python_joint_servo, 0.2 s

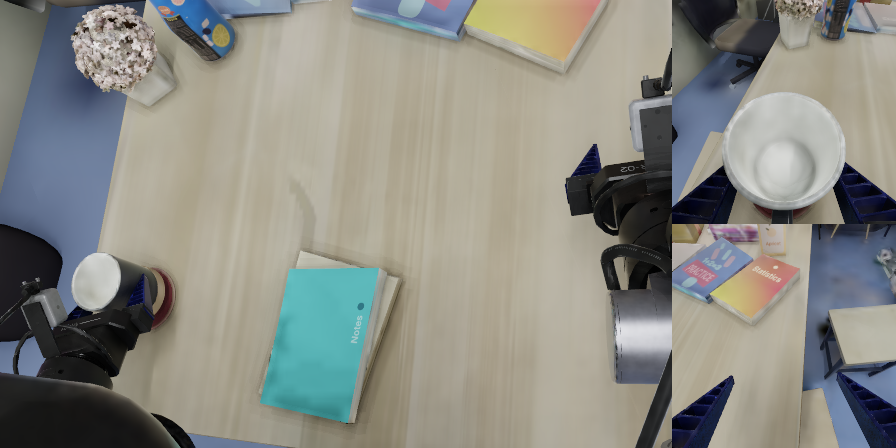R joints 1 -8 0 -120 -14 57 -96, 442 -221 137, 80 12 -59, 15 -99 0, 103. L joints 35 36 -2 -108 -41 14 7, 285 445 73, 84 22 -49, 26 -97 1, 77. Camera 150 -202 866, 25 38 -89, 11 -93 -36
right.servo_j([0.017, -0.146, 0.003, -2.090, -0.240, 0.999, -1.673])
right.gripper.move(0.103)
left.servo_j([0.604, 0.622, -0.034, -1.886, -0.724, 0.249, 0.122])
left.gripper.move(0.077)

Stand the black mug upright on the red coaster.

left.servo_j([0.593, 0.591, -0.024, -1.850, -0.746, 0.220, 0.121])
left.gripper.move(0.035)
